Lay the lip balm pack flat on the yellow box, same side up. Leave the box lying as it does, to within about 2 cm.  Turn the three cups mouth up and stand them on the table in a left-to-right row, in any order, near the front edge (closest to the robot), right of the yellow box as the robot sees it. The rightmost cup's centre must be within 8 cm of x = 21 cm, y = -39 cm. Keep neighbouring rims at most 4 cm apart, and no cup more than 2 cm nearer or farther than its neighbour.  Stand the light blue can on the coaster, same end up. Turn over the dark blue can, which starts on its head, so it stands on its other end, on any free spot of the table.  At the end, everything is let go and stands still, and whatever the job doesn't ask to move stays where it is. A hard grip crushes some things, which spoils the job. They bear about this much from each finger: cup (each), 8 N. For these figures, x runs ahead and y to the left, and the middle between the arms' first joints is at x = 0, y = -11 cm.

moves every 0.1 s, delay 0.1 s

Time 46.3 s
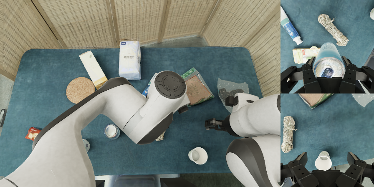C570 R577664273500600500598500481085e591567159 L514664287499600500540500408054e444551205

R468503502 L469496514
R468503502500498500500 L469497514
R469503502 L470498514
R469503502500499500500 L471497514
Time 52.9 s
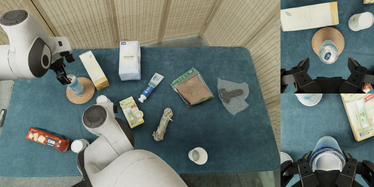C570 R470699275500600500600500506062e528556214 L421667333500600500540500408080e429556225

R500500499500500500460 L499498499
R500485499 L499502499
R500471499
R500461500
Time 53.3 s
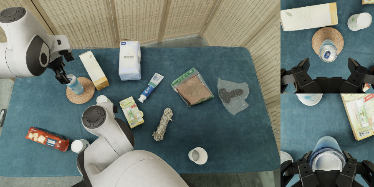C570 R470695275500600500600500506062e531555213 L421667333500600499540499408080e429556224

R502474502
R502484502
R500486501
R500480501
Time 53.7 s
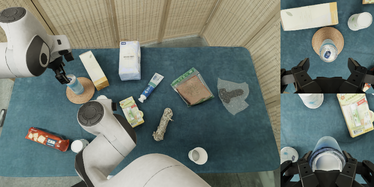C570 R470686275500600500600500506062e538552211 L420667333500600499540500408080e429556224

R501482502
R502488502
R501491502
R500489501
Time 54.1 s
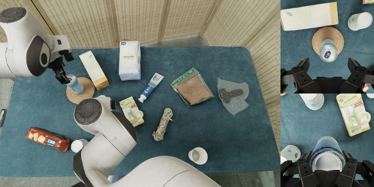C570 R470681275500600500600500506062e542551210 L421667333499600499540500408080e429556224

R500489501
R500490502
R500491502
R501493501
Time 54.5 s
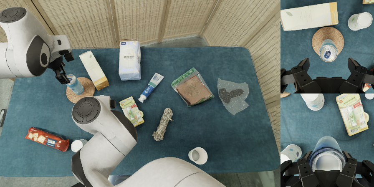C570 R470678275500600500600500506062e544551209 L421667333499600499540500408080e429556224

R501495501
R501497501
R501498502
R501498502
R500498502
R500498501
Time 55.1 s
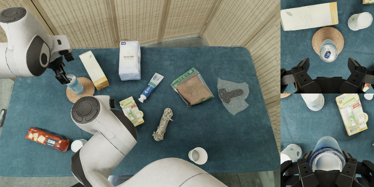C570 R470677275500600500600500506062e545551209 L421667333499600499540500408080e429556224

hold
hold
hold
hold
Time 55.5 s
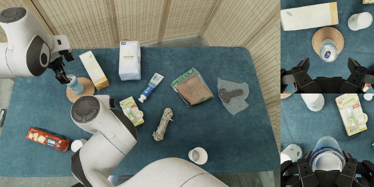C570 R470677275500600500600500506062e547551208 L421667333499600499540500408080e429555223

R504495504499500508490 L509497494502501492505
R508491509499500516490 L517494487504503484505
R512488512499500521490 L521492482505504479500
R512490510499499520490 L519492482505503481500
R506491508499499520490 L522494486505503481500
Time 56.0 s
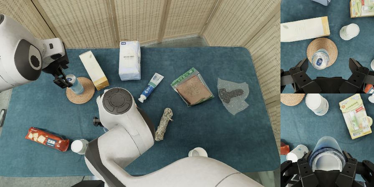C570 R474673280475597498597525506062e556550207 L428664327524597505536496407085e429553217

R506490510499500520490 L522494485504504480500
R509489511499500520490 L521492484504504480500
R509489511499500520490 L520491485505504480500
R508489510499500520490 L521491485505503481500
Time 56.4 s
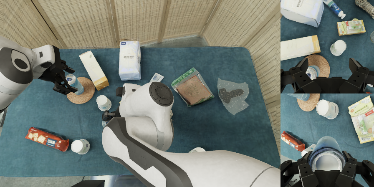C570 R478668284449586496586551505062e566551208 L437662321550586509529493405085e428552213

R508489510500500520490 L521492484505503480500
R508488511500500520490 L520492485505503481500
R509488512499500520490 L520491485505503480500
R508488512499500520490e516506508 L520491485505504481500
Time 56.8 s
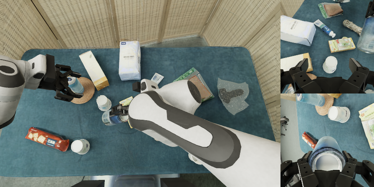C570 R481663288427568495568574504062e576553211 L446659315572568512523492403085e427551211

R508487513500500520490e513506509 L520491485505504480500
R508488513500500520490 L519491486505503480500
R509488512499500519490 L519492486505503480500
R510487513500501520490 L519492486505503481500
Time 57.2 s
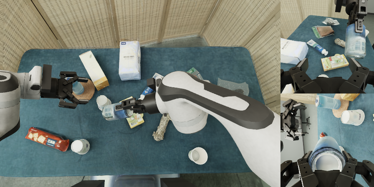C570 R485658292410544493544590502062e584556216 L454656308589544511516494401085e426552213

R509487513500501520490 L519491486505503481500
R505493509500500511490 L511494493503502489500
R505494508500500509490 L509495494503501490500
R503491508500500510490 L511492494504502489500
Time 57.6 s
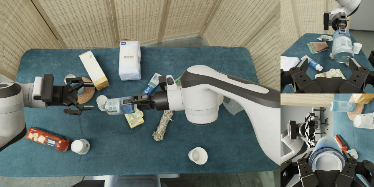C570 R488655296404526493526597501062e592562221 L460653304596526510511496401085e424553217

R506491509500501513490 L512494491503502487500
R506497507500501507490 L505499496502501493500
R503496504500500505490 L504495498502501494500
R500494505500499505490 L505494497502501494500
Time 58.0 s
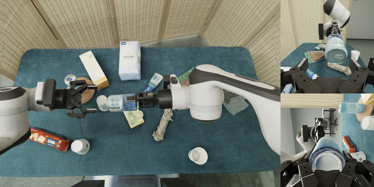C570 R490653298401513493513599500062e598567225 L463652301599514508508497400085e423554220

R503494507500500507490 L506496497502501493500
R505495507501501506490 L505497497502500494500
R504496504501501506490 L505495497502500494500
R502494504500500506490 L506495497502500494500
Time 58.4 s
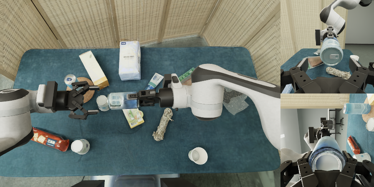C570 R491651299400504494504600500062e602570227 L466651299600505507507499400085e423555222

R503496505500500505490 L505497498502501495500
R502497504 L502499500
R500498502 L499498501
R499498501 L499497501
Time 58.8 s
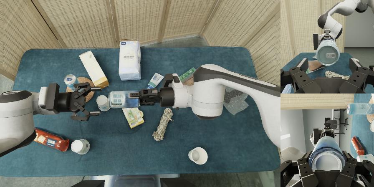C570 R492651300400499493499600499062e604573228 L467651298600501506506500400085e422556224

R500498501 L500498500
R501498502 L500498501
R501498501 L500498501
hold
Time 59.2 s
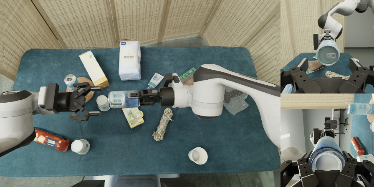C570 R492650300400500494500600500062e604573228 L467650298600501506506500400085e422556224

hold
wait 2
L514499501
L528499502499499500500
L535500502
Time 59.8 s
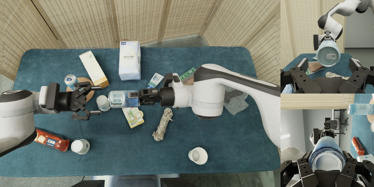C570 R492650300400500494500600500062e604572228 L472650299600500506506500400085e423556223

L530500501
L518499502
L514500502
L510500501
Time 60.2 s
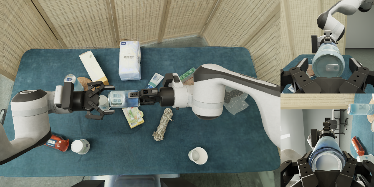C570 R492650300400500494500600500062e604572228 L482649300600500506506500400085e427555222

L507500500
L503500500
hold
L501501500500500500460
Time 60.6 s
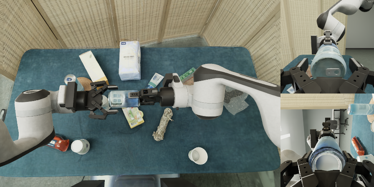C570 R492650300400500494500600500062e604572228 L483649300600500507507500400085e427555222

L501501500500500500460
L500501500500500500460
L500501501500500500460
L500500501500500500460
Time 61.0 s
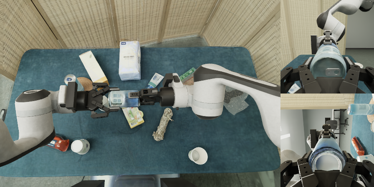C570 R492650300400500494500600500062e604572228 L484649300600501506506500400062e427555222

L500500501500500500460
L500500501500500500460
L500500501500500500460
hold
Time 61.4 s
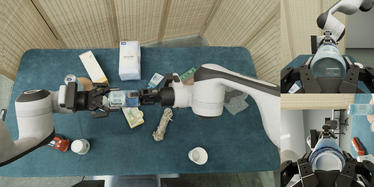C570 R492650300400500494500600500062e604572228 L484649300600501506506500400062e427555222

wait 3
R499500500500500500523
R500500499500500500523
R500500499500500500523
R501502501500500499517
